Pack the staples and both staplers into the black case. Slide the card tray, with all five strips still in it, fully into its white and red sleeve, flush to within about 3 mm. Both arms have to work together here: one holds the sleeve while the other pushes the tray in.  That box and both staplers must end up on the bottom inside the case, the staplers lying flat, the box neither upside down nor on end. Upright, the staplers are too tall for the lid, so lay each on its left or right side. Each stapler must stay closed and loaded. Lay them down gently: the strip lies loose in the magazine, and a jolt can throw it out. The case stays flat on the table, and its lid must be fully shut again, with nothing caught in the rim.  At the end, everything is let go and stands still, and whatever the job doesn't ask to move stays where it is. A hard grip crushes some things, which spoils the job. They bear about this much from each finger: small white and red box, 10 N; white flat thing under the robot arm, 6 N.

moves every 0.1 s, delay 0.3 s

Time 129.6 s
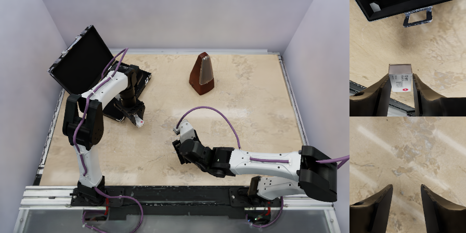C561 R505714337456559568583499555046 L454722370495599489564512576031

R501503500 L475475542514491495500
R502503500 L473481542514491495500
R501503500 L471484542513490496500
R501502500 L476483540514492496500
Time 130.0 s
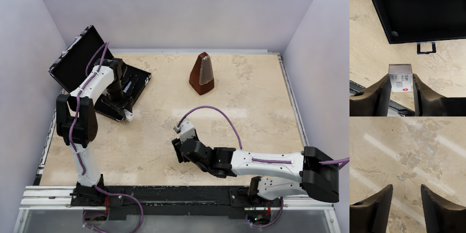C561 R503712337454556569583501555046 L443719376497599490555510583031

R501502499 L475489543514492497500
R500502499 L476495542514492497500
R500502499 L484494539515494497500
R500502499 L489500537516496497500
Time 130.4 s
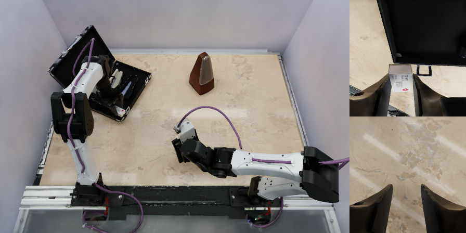C561 R503713337454556568583501555046 L433721380498599488546511588031

R500502499 L496502537518498498500
R500502499 L499502534517499498500
R500502499 L500505531515499498500
R500502499 L500503532515500498500
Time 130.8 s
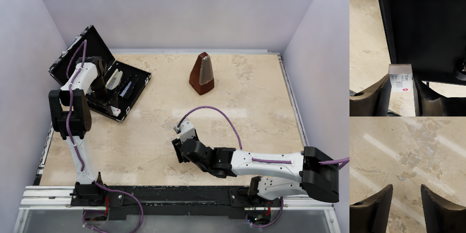C561 R503713337454556568583501555046 L428726383498599488541512590031

R500502499 L500502531515499498500
L500502531515499498500
L500505530515499498500
L500506529514499498500
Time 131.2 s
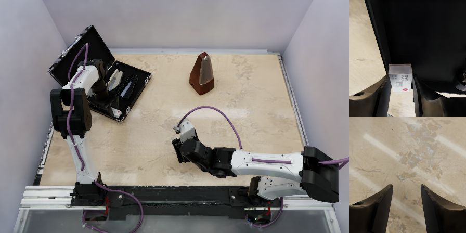C561 R503713337454557568583501555046 L428730383498599488541512590031

L500508529514499498500
L500510529513499498500
L500513529513500498500
L500515529513499498500
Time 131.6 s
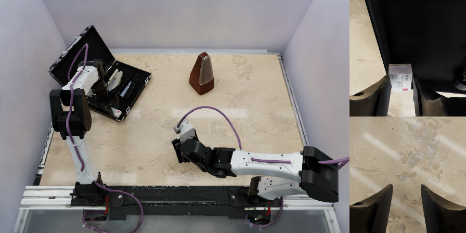C561 R503713337454557568583501556046 L428730383499599489541510590031

L500515529513500498500
L500515529512499498500
L500515529512499498500
L500515529512500498500
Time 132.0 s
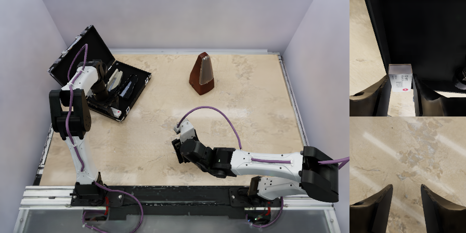C561 R503713337454557568583501556046 L428730383499600490541509591031

L500515529512499499500
L500515529512499499500
L500515529512499499500
L500515529511499499500
L500515529511499499500
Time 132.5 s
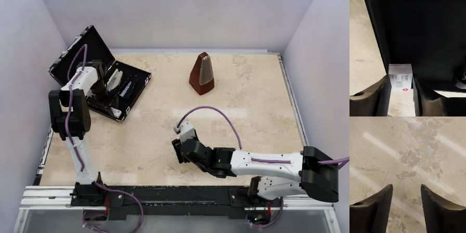C561 R503713337454557568583500556046 L428730383500600491541509591031

L500515529511499499500
L500515529511499499500
L500515529511500499500
L500515529511499499500
R500500500 L500500500500500500500
hold
hold
L500501502
hold
L500500501
L500500500
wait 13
L500496500
L500491500500500500500
L500491505502500500500
L500491510504500500500
L500491518507500499500
L500491523509500499500
L500492528511500499500
L500492532514499499500
L500495533514499499500
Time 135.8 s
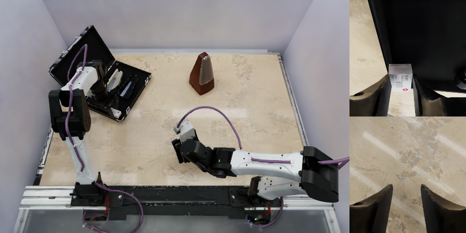C561 R503713337454557568583500556046 L428730382499599489541510591031

L500498533514499499500
L500501533514499499500
L500504533514500499500
L500507533514499499500
L500510532514499499500
L500510532514500499500
L500512532514499499500
L500515532513499499500
L500515532513499499500
L500515532513499499500
L500515532513499499500
L500515532513499499500
L500515532513499499500
L500515532513499499500
L500515532513499499500
L500515532513499499500
L500515532513499499500
L500515532513499499500
L500515532513499499500
L500515532513499499500
L500515532513499499500
L500500500500500500500
hold
hold
L500501502
hold
L500500501
L500500500500500500500
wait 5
L500495500
L500490500
L500485500
L500480500
L500481505502500500500
L500482511505500500500
L500482516508500499500
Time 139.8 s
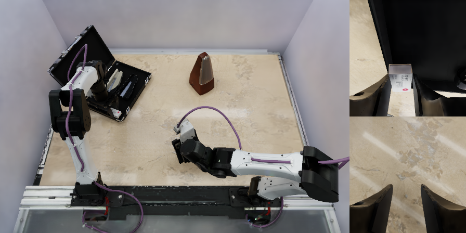C561 R503713337454557568583500556046 L428730382499599489541511590031

L500483519509500499500
L500483522511500499500
L500483522511500499500
L500483525512500499500
L500483528513500499500
L500484531514499499500
L500484533515499499500
L500484533515499499500
L500484533515499499500
L500484533515499499500
L500484533515499499500
L500484530514499499500
L501487524512500499500
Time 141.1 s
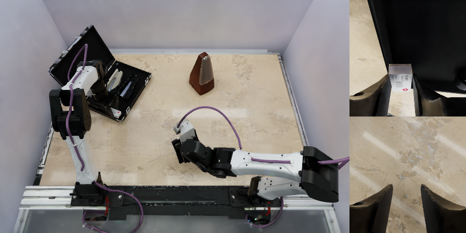C561 R503713337454557568583500556046 L428730383499599489541511590031

L501490514508500499500
L501492507505500498500
L501492503503500498500
L501492501
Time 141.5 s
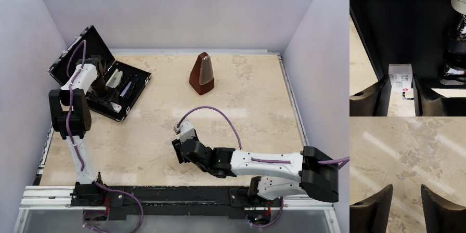C561 R503713337454557568583500556046 L428728390499600499541502591031

L501492500
L501493500
L501496499
L500499498
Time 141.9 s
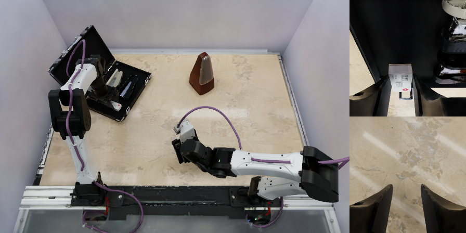C561 R503713337454557568583500556046 L428727390501600500541499591031

L500501498
L500502498
L500502498
L500502498
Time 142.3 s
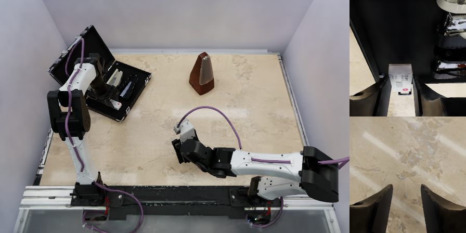C561 R503713337454557568583500556046 L428726391501600502541498591031

L500501498
L500502498
L500501498
L500501498
L500501498
L500501499
hold
L500505500
L500508500
L500511500
L500514500
L500517500
L500520499
L500522498
L500523498
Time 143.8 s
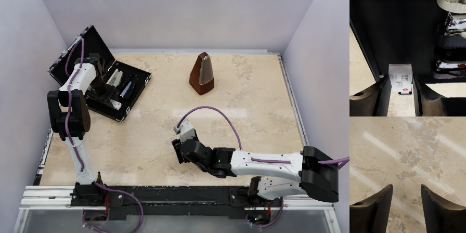C561 R503713337454557568583500556046 L428726391501600502541497591031

L500521498
L500522498
L500523498
L500524496
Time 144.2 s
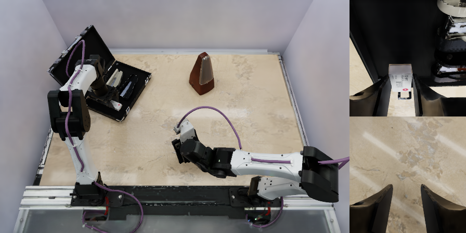C561 R503713337454557568583500556046 L428728391501600503541497591031

L500522496497500500500
L500520496497500500500
L500518496497500500500
L500518495496500500500
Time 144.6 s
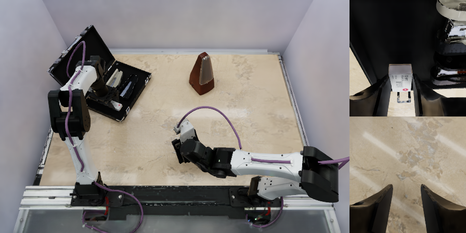C561 R503713337454557568583500556046 L428729391501600504541496591031

L500518495496500500500
L500516495496500500500
L500510497
L499503500
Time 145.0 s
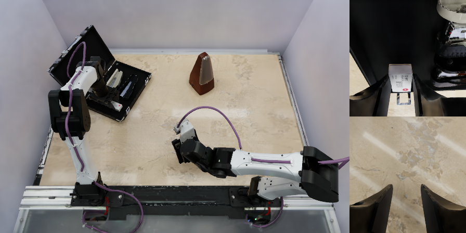C561 R503713337454557568583500556046 L428731391501600503541497591031

hold
hold
hold
hold
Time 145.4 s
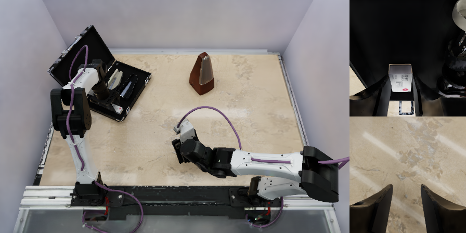C561 R503713337454557568583500556046 L428735390501600500541499591031

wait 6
L500498500501500501516
L500498500501500501516
L500498500501500501512
hold
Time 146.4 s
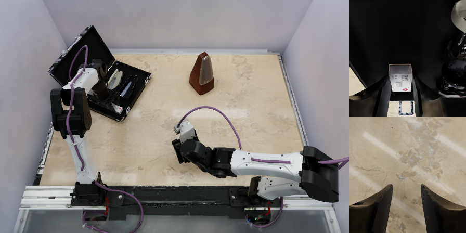C561 R503713337454557568583500556046 L428735390501600500541499591034

hold
hold
L501493500
L501487500
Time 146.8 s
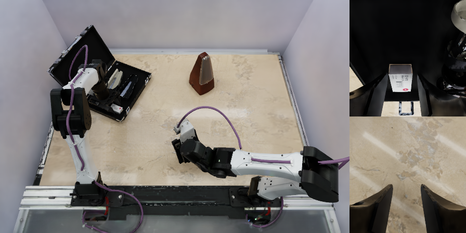C561 R503713337454557568583500556046 L428735390501600500541499591046

L501481500
L502475500
L503461500
L504450501
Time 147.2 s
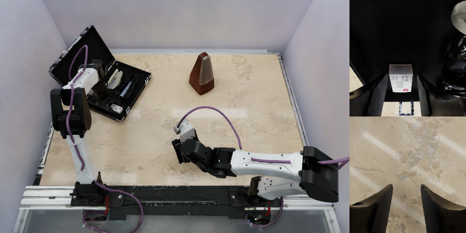C561 R503713337454557568583500556046 L428734390500600500541500591046

L511441498502502501500
L518438493501505503500
L517448492501511507500
L514460493500517511500
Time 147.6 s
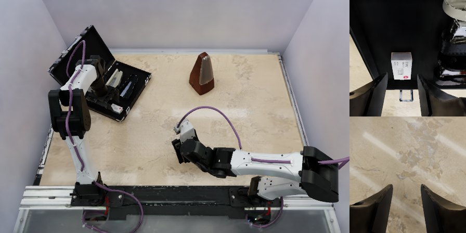C561 R503713337454557568583500556046 L428724391500600502541498591046

L505471496500521514500
L497477499501523516500
L493482503501524517500
L493485504501525517500
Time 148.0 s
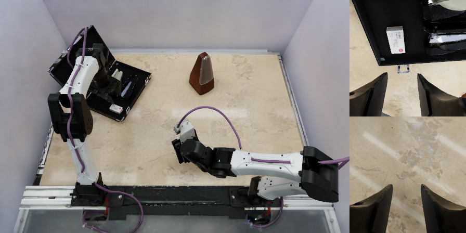C561 R503713337454557568583500556046 L433711391493600506553499585046

L493485507502525518500
L493486509502526518500
L492485512503526518500
L491482516504526518500
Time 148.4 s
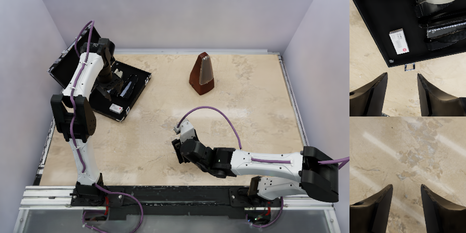C561 R503713337454557568583500556046 L431707392480597512570506571046

L491479520505526518500
L491475522506526518500
L491472525507526517495
L491470526507526517495
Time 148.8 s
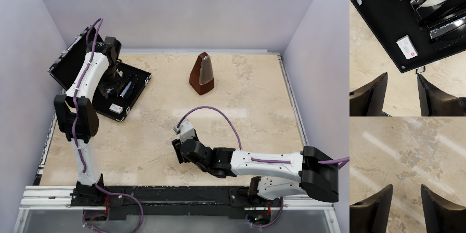C561 R503713337454557568583500556046 L429704393469593517583518553046

L490466528508527517494
L490462530509527517495
L491458531510527517500
L491453533510527517500
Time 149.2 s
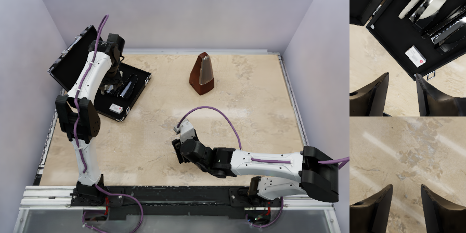C561 R503713337454557568583500556046 L426700398461588527590530532041

L491450535511527517494
L490447537511527517495
L490447537511527517494
L489445537511527517500
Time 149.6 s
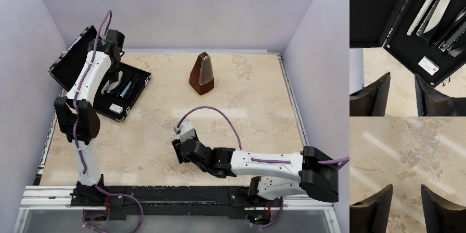C561 R503713337454557568583500556046 L422693404457581540590542510036

L489445537511527517495
L487443537511526516494
L480444540512525516494
L477445542512526515494
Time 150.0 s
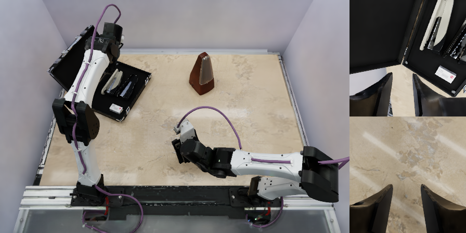C561 R503713337454557568583500556046 L420684412459574554583555488030

L472457540511522511500
L473466536510517508500
L476473532510513505500
L487479527509510503500
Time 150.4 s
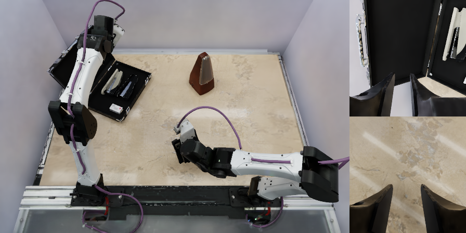C561 R503713337454557568583500556046 L412675421461566564569567473022

L491485525508507501500
L493489523507505499500
L492492523507504499500
L491497522506503499500
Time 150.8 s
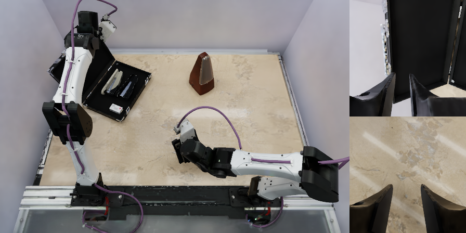C561 R503713337454557568583500556046 L405671425464563569564571469022

L492500520505503499500
L494500520505503498500
L494499520505502498500
L493498520506502498500
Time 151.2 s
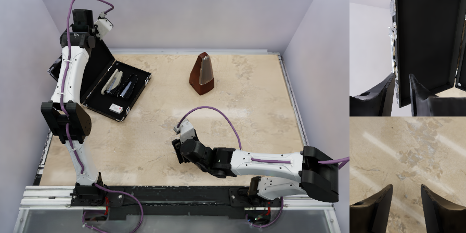C561 R503713337454557568583500556046 L402670427464561570563571470022

L495497519506502499500
L498496517506502499500
L500496516506502499500
L501496515505502498500
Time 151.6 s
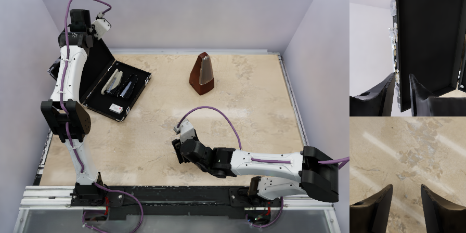C561 R503713337454557568583500556046 L399671428465562570563571469022

L501497515505502498500
L501497515505502498500
L500497512505501499500
L500496509504501499500
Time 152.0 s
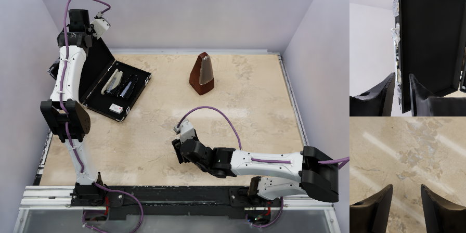C561 R503713337454557568583500556046 L399671429465561571563571470022

L500495505
L500496502
hold
hold
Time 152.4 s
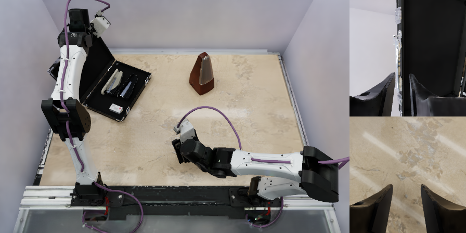C561 R503713337454557568583500556046 L399670432467559574564572472022

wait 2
L497502502
L493503505
L490506506
L490509505
L493510503
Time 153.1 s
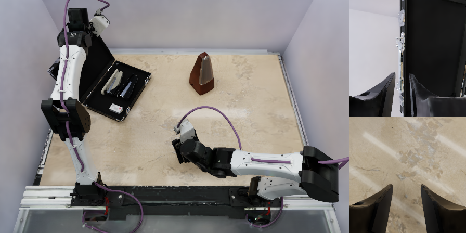C561 R503713337454557568583500556046 L399670433467558575564572473022

L495509503
L496511504
L495514504
L496516503
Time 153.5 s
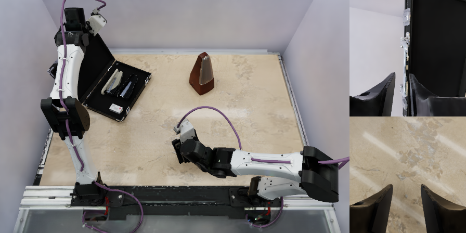C561 R503713337454557568583500556046 L395670434466557575564572474022

L496516502497501500500
L496517501497501500500
L496518500496500500495
L498518499496500500495
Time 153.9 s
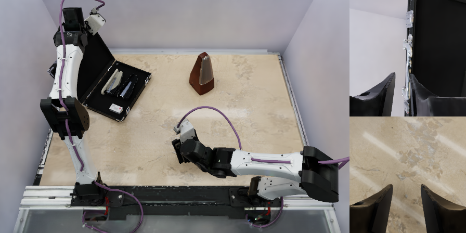C561 R503713337454557568583500556046 L394670435467556576564573474022

L499517499496500500494
L500516499496500500494
L500515498496500500494
L500513498496500500495
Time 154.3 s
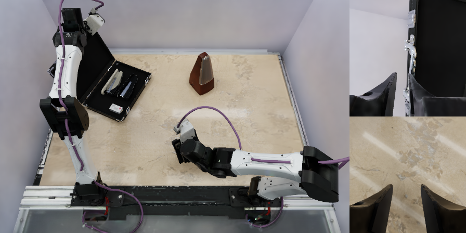C561 R503713337454557568583500556046 L393671436467556576563573474017

L500510498497500500495
L501509498497500499495
L501507498498500499495
L501505498
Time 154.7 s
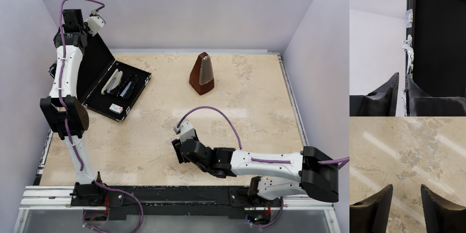C561 R503713337454557568583500556046 L393673436467557575563573473008

L501503498
L501502498
L502502497
L502502497
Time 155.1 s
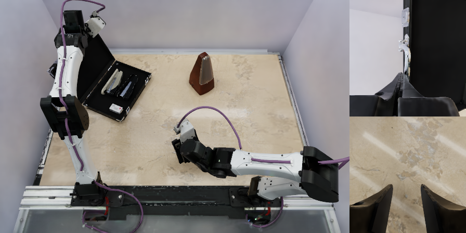C561 R503713337454557568583500556046 L393674436467557575563573472000

L502502497
L502502497
L502502498
L502502497
L502502497
L502502497
L502502498
L502502498
L502502498
L502501498
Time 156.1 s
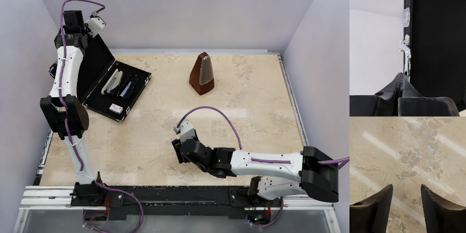C561 R503713337454557568583500556046 L393674436466557575563573473000

L502501499
L501501499
L501501499
hold
L501501499
L501501499
hold
L504497497
L508493496
L510490494
L511486493
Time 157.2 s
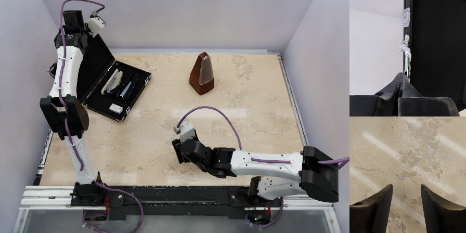C561 R503713337454557568583500556046 L393674436467557575563573473000

L512487495500499501516
L511488496501499502516
L509490497502499502530
L508496498501499502518
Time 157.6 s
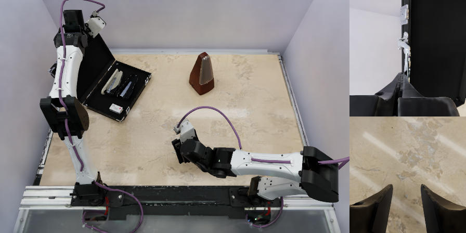C561 R503713337454557568583500556046 L395673434468560574564571471002

L505498499501499502513
L503503501
L501503502
L500503503
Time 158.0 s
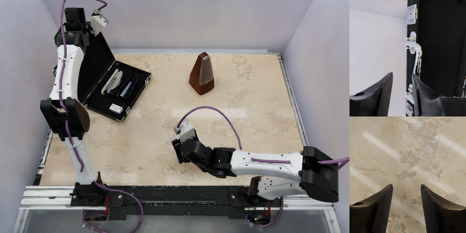C561 R503713337454557568583500556046 L398670433468559575564571472031

L501503503
L501503503
L501502503
L501502503
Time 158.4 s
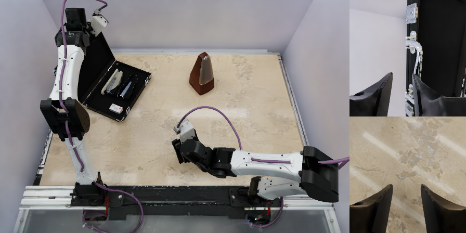C561 R503713337454557568583500556046 L398670432468559574565571472031

L500503503
L500503503
L501502503
L501502503
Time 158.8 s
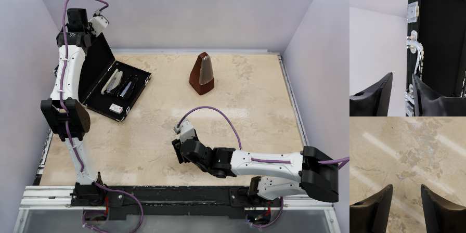C561 R503713337454557568583500556046 L398670432466558574564572473031

L501502503
L501502502
L501498503
L500495503
L500491503
L499488503
L499484503
L498480502
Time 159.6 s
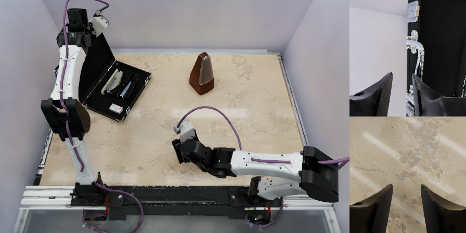C561 R503713337454557568583500556046 L398671432466559573563572472031

L498480502504501500500
L498480502505500500500
L497480503506500500500
L497480503506500500500
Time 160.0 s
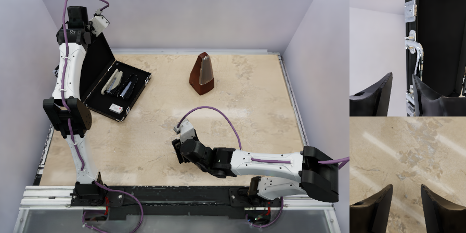C561 R503713337454557568583500556046 L398671432467562571563570468031

L497480503506500501500
L496479503506499501500
L496480503506499501500
L496480503507499501500
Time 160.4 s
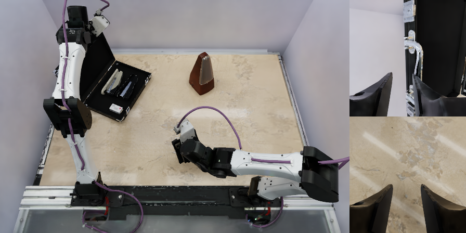C561 R503713337454557568583500556046 L398671432468563571564570467032

L496484502506499501500
L496488502505499501500
L497488501504499501500
L498489500504499501500
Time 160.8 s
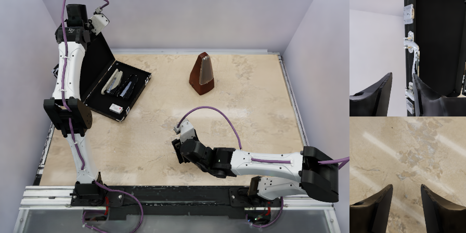C561 R503713337454557568583500556046 L398669433468561572564570468032

L499491499
L499491500
L499493499
L499494498
